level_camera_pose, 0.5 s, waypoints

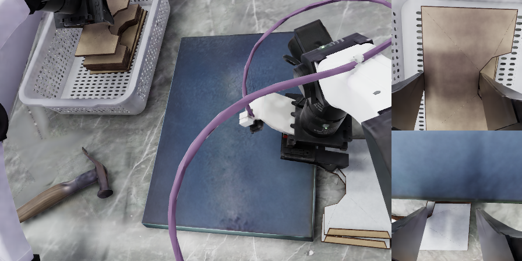R 15 691 316, -30 95 3, 14 1 99, 62. L -430 634 668, 9 79 60, 99 -2 -13, 67. Camera 717, -26 84 47, 95 30 0
R504673329470595503514501599062 L393658417509579560599498487067

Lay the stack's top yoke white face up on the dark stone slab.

R504675329471596502514502599062 L393664416509581558599498488027
